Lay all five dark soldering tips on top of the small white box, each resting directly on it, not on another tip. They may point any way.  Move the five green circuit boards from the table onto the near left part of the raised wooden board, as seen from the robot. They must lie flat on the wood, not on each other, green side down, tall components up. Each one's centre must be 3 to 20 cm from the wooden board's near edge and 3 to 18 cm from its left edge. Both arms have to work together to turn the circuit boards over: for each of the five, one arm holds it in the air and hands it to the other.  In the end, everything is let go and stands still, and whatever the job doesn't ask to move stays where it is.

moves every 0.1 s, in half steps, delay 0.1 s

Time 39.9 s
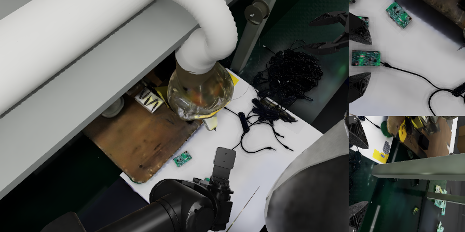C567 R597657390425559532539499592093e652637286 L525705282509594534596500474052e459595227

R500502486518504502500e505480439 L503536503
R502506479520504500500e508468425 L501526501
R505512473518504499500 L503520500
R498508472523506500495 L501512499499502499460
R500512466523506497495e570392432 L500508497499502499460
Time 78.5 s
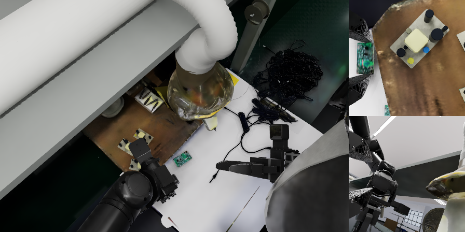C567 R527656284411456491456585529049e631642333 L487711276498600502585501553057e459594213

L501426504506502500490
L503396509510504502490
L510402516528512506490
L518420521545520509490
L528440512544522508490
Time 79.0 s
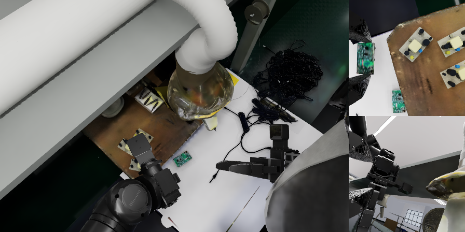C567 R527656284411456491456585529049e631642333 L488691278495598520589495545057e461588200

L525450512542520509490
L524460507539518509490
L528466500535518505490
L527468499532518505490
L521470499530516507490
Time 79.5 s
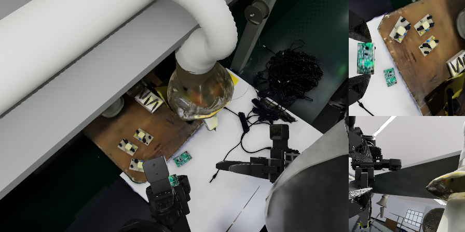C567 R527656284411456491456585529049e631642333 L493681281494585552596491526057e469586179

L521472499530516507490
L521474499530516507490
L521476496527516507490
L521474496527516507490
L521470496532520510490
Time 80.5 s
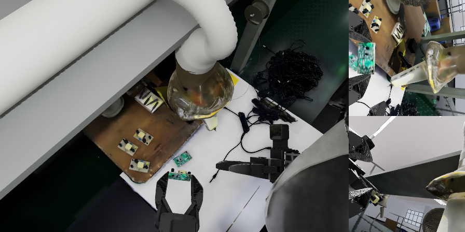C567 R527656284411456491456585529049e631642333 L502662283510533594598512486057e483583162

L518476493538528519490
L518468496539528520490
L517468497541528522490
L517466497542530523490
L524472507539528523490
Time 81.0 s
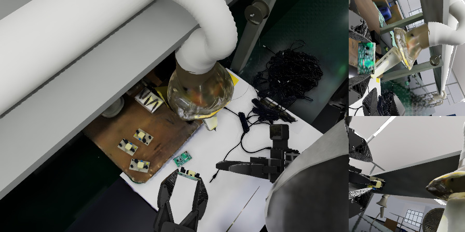C567 R527656284411456491456585529049e631642333 L508652281531500595588539471057e473590174

L529474519536526520490
L538484533521516510490
L538498544507506504490
L528498526
L511494509
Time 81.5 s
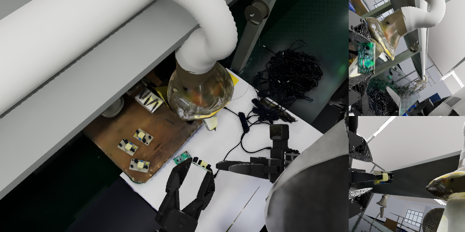C567 R527656284411456491456585529049e631642333 L516649288543489590579552468057e467596186

L501496501
L501496501
hold
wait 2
R477490500
R453478501
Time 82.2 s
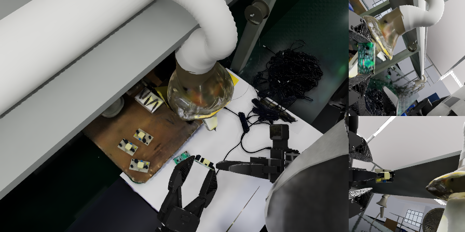C567 R525656285410457492457585529049e630642333 L516649288543488590580552469057e466596186

R449470499
R455474499
R469482497
R479484495
R489490497499500501460
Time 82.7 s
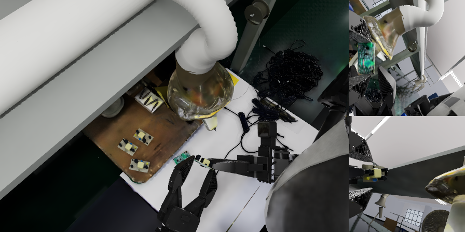C567 R516652285410457492456585529049e625643334 L516649288543488590580552469057e466596186

R494492497499500501460
R497496497499500501460
R497500497499500499470
R499500499499500499470 L501498499501502499517
R499500499500500500470 L501500496500502500517
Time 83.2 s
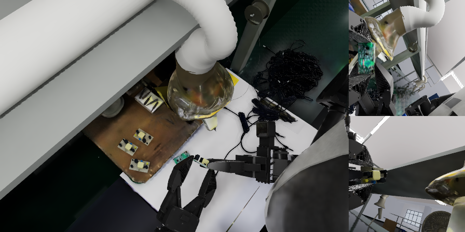C567 R515650285410456492456585528030e624643335 L515649288542488590580552469058e467596186

R494506500506500497490 L495504480500500500514
R490508501510502493490 L482506467500498500506
R484514507517504489490 L464522449492492497500
R481522510524504485490 L449534436486484494500
R477526514530504482490 L450548454475470485500
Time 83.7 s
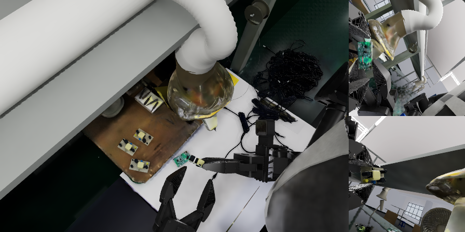C567 R511654286407465490464585539030e623642337 L510651279539490592582548471073e469594181

R474526514533504482490 L456556478468460478500
R473526515533504482490 L468552487466460477500
R473526515533504482490 L470552487466462477500
R470528518536506479490 L469550488468460475500
R467528521537506478490 L469550488468460475500
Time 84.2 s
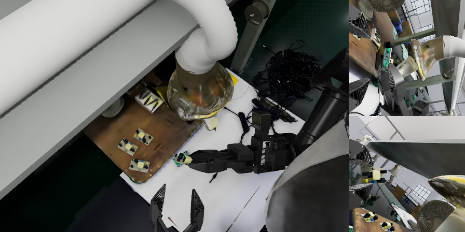C567 R505662289402485487480575563030e620638344 L500664276507512599596527490073e475591171

R461528523541506477490 L472548488466460477500
R459530526546508475490 L470548490466460477500
R456528526546508475490 L470546490469460477500
R456530526547508474490 L469546491469462477500
R453528523547506474490 L470544493469462477500
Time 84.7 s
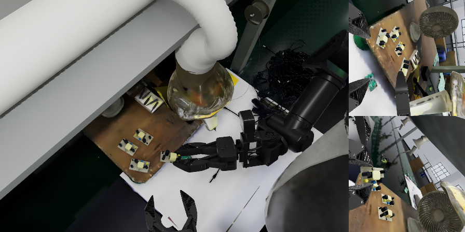C567 R495674295402516494502546589030e613633352 L491678272477544587597507522073e478588167

R452526519546506475490 L467538498472462480500
R452530519543506478490 L475534502475468483500
R455534516540506478490 L476528504478474486500
R463534514529504483490 L480520505485480490500
R470526507517502492490 L483512505490486493500
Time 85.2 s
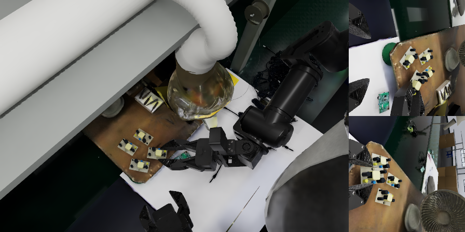C567 R484685300409540511514504599030e598630354 L483690270463570561586500552073e474590172

R484528507510502496490 L491506503494494497500
R490520501 L493500504
R496512499 L496500501
R500504497 L494500500
R501498496 L494500500
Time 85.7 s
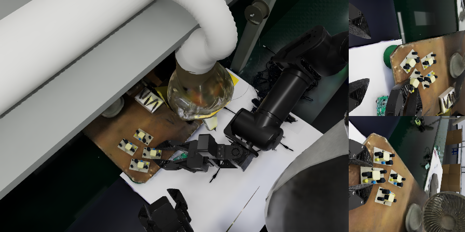C567 R481690301410541514515500599030e594631352 L483690271463572559584500554073e473591174

R501498496 L494500500
R501500496 L496502499
hold
hold
hold
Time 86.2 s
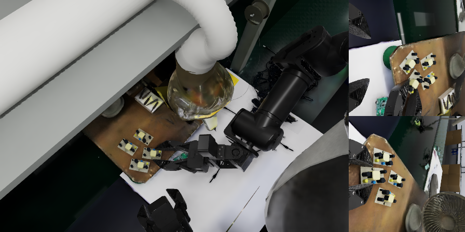C567 R481690301410541514515500599030e594631352 L482691270462572558584500554073e473591174

hold
R500502500500500500514
R500502500500500500514
R500502500500500500512
R499502499500500500506
R506482497497500500500
R513464496494498503500
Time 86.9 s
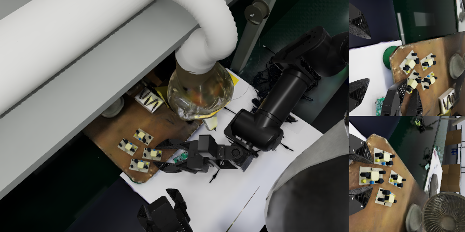C567 R482689300410541513515501599043e597631352 L482691270462572558584500554073e473591174

R533448493479496515500
R551442489464494524500
R570460483456494523500
R570464480452494528500
R571476478452492528500
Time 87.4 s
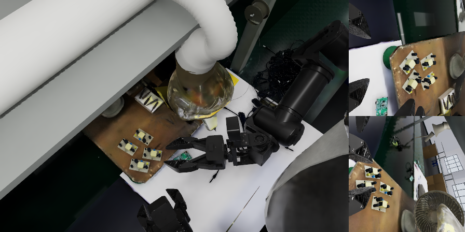C567 R493673296402521497505536593043e610631354 L482691270462572558584500554073e473591174

R571482481453492526500
R567484483454494525505
R564484483454494525505
R558486482460494522500
R553486480464494521500
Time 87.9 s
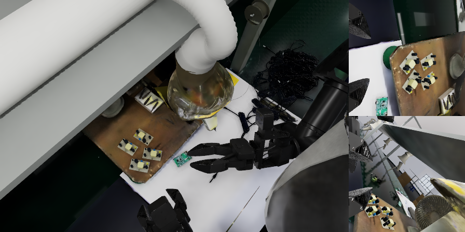C567 R509665291401490487484570570047e622636347 L482691270462572558584500554073e472592176

R548486484466494519500 L514504517
R547488488469494517500 L528508532
R545486495473494515500 L550516554
R544486499474496514500 L561522569
R549486508476498512500 L574526582
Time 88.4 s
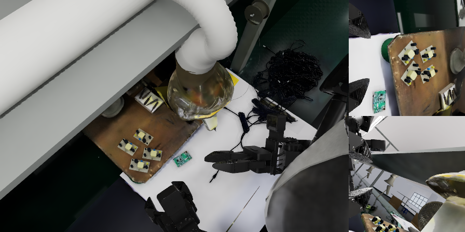C567 R520660289405471487469581549048e626639341 L488693278461572558583501555073e468598187

R552488513476498512500 L578530586
R562488529479498512500 L570530580
R570486541479498512500e561474505 L558530574
R580492559486498508500 L537532556
R582496573493500504500 L522530543
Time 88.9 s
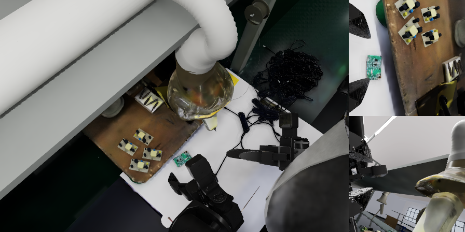C567 R539656296411456491455585529048e638634342 L504701298462572559584500554073e467615214

R566502567 L507520518
R549502553 L504504507
R522500529
R505502511
hold
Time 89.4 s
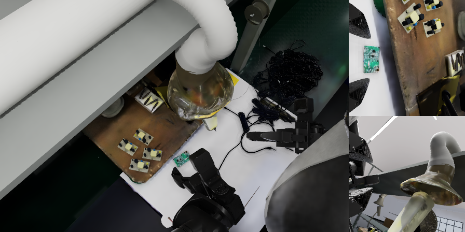C567 R549656306411456491455585529048e646626346 L505704300462572558584501554073e469618218

hold
L497516508
L493530515
L490532515
L491526514
L491518511
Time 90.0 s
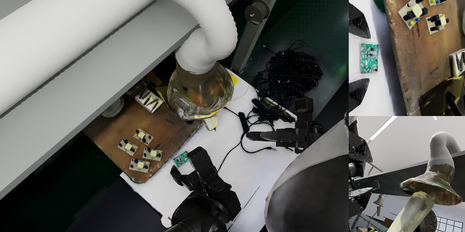C567 R549656306411456491455585529048e646626346 L504709303462572558584500554073e470620220

L493512510
L496508504500500500460
L499506501500500500460
L500504500500500500460
L500502500500500500460
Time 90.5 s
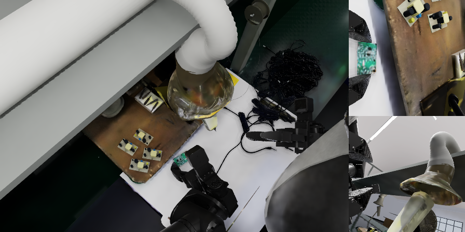C567 R549656306411456491455585529048e646626346 L503711304462572558584500554057e471621221

L500502500500500500460
L500502500500500500460
L510498487
L523494475
L536496459
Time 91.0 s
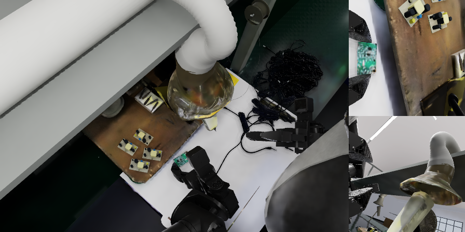C567 R549656306411456491456585529048e646626346 L505710303462571559584500554057e471622220

L543500453
L537508458
L530510468e516518476
L514506483499500499517e510512482
L502504493499498499517
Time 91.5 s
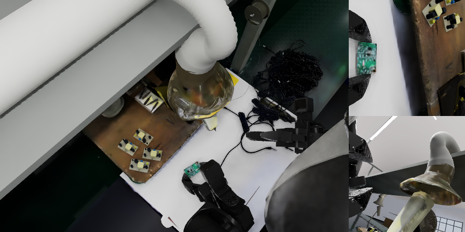C567 R549656306411456491456585529048e646626346 L512711295462572559584500554058e474625216

L500502497500498500515
L499500499500500500506
hold
hold
hold
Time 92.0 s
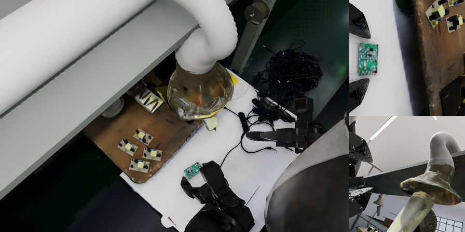C567 R549656306411456491456585529048e646626346 L512711294462572558584500554073e474625215

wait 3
L504482496500502500500
L507464493499506501500
L506458494493524501500
L503462497489542503500
L496468501487550504495
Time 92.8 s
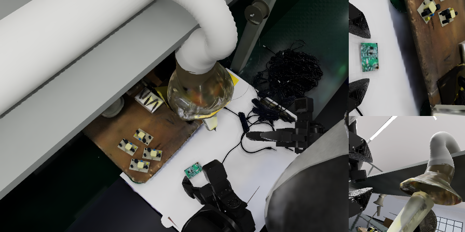C567 R549656306411456491456585529048e646626346 L514704293473575560592503538073e469616214

L494478503484554504495
L491484506486556505493
L490486507487556507495
L489490505484556507494
L490490507484556507500
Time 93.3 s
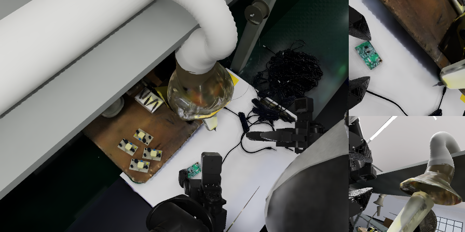C567 R549656306411456491456585529048e646626346 L516702292502584554599507485065e459597217

L489492511487556507495e487442538
L489496511487556507500e494448545
L489498511486554508495
L489498511486556508500
L491500508486552505495
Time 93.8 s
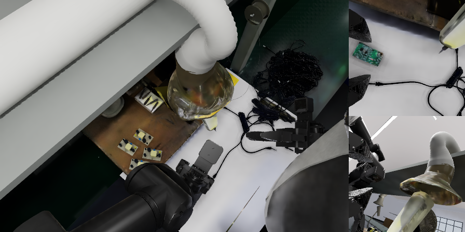C567 R549656306411456491456585529048e646626346 L516701292524591534577504436058e458583229

L489502508487548507500
L491504506491538506500
L491504506493528504500
L496502504496514501500
L496500507
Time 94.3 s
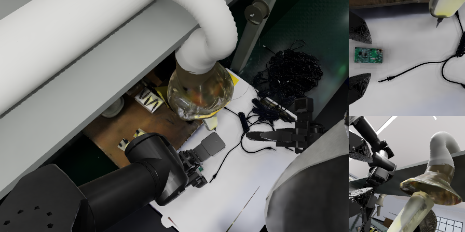C567 R549656306411456491456585529048e646627346 L515702293529594519555500416055e459576239

hold
hold
R482498481 L486516497500500500491
R465498464 L475530491500500500491
R443498441 L479538487499498501490
R429500430 L489536491499498501494
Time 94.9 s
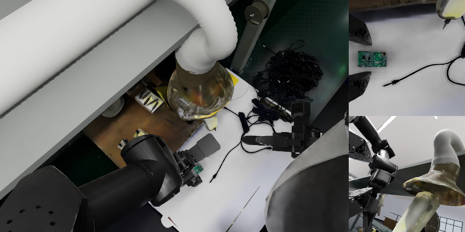C567 R543657300410457492456585529048e642631343 L511706292529594519554500416046e459578239

R429496427 L500528497
R436498434 L503522500
R450498448 L504514501500500500460
R461498460 L501508501500500500460
R479500478 L501502501501500499468
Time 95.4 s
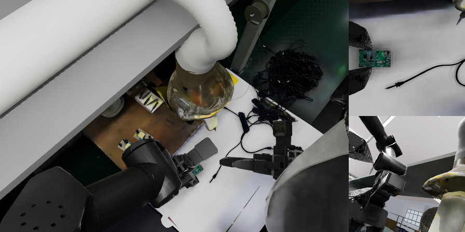C567 R528656286410456492456585529048e632641335 L511711292528594518555500416033e460581240

R493498493 L501502501501500499468
L501502501500500500468
hold
L499484499
L497464497
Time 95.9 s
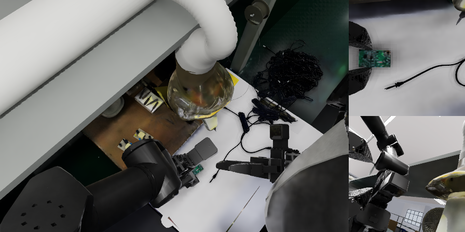C567 R527656285411456492456585529048e630642334 L511710292528594518555500416033e459579239

L493424498504502501490
L492398497510506504490
L493406498525516515490
L496428496538526522490
L503446486541528522490
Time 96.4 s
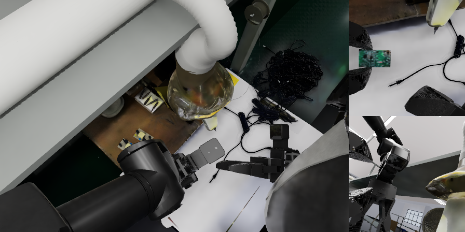C567 R527656285411456491456585529048e630642334 L509690292522592532544520412033e458567230

L503456486541528522490
L503462483539528520490
L502464482538528519490
L502464479538528519490
L500464477538528519490
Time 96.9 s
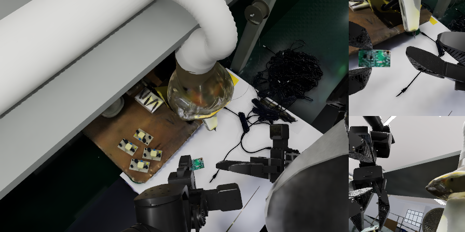C567 R527656285411456491456585529048e630642334 L509680292517579559515558420033e458561220

L499464476538528519490
L497466477538530519490
L496466476537532517490
L490466476537532517490
L488464479539532518490
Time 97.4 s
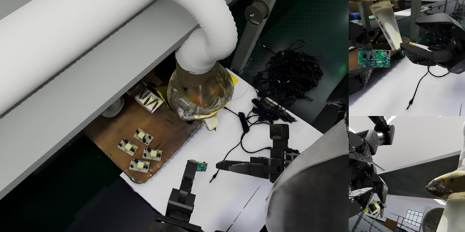C567 R527656285411456491456585529048e630642334 L509666288528551581480586453033e459556222

L490464479539532518490
L492466477538532516490
L492464477539534515490
L490464479539536515490
L492462480538536516490
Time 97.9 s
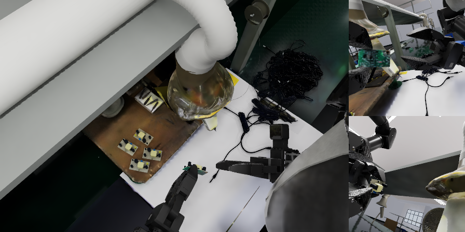C567 R527656285411456491456585529048e630642334 L508655285547525584461592494033e459558224

L500464492535534513490
L507468502534532512490
L522484523521520507490
L533498540507506502490
L526498527
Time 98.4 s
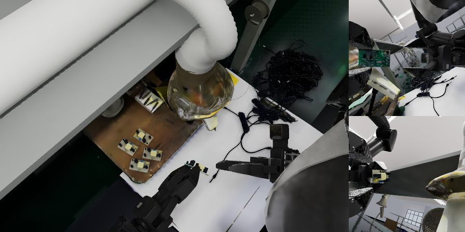C567 R527656285411456491456585529048e630642334 L512648287565510575455585528033e459561227

L513498507
hold
hold
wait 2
R477490500
R452478499
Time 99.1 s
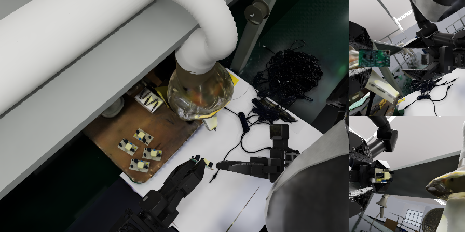C567 R526656285410457491456585529048e628642334 L513648288566509575456585528033e459562229

R448470501
R458474499
R469482500
R479486498
R489492500500500500460
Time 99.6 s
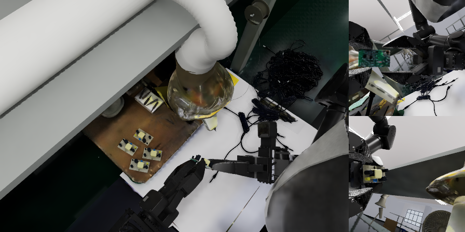C567 R516651284410456491456585529048e623643335 L513648288566509575456585529033e459562229

R494494500499500499460
R497496500499500499461
R500500500500500500468
R500500500500500500467 L500498500500502500517
R500500500500500500467 L499498499500502500517
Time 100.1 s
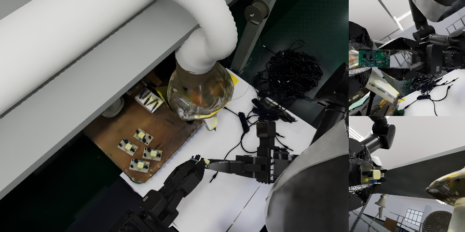C567 R515650284410457492456585529033e622643336 L513648288566509575456585528033e459562228

R496504504503500497490 L487496487500502500515
R493508507507502493490 L473498476500500503506
R491514514516506487490 L454500455
R490520515520508483490 L441500443500498503500
R488522517523508483490 L447524457501496513500
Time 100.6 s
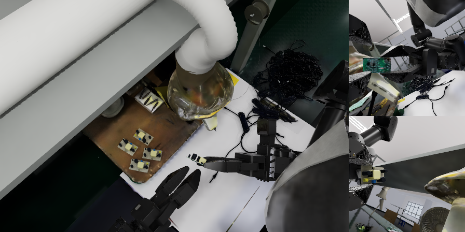C567 R513653287406466492465586538033e622642338 L506647280567509574456585530048e459561225

R488524520524508482490 L461542474501496521500e495518472
R486524522524508482490 L482530487498498513500e496514479
R486524522524508482490e511488517 L490510496
R486526522526510481490e514486517 L496502499
R484526529526512478490 L496502499
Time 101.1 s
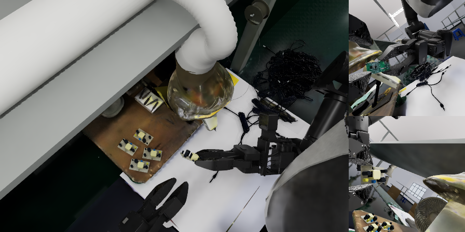C567 R509660291401485494484579559033e621639343 L502652276564514575448581529048e458562221

R483526528529510475490
R480524534533512476490
R475526538536514474490
R473530538539516471490
R471528539539516471490 Le499500487
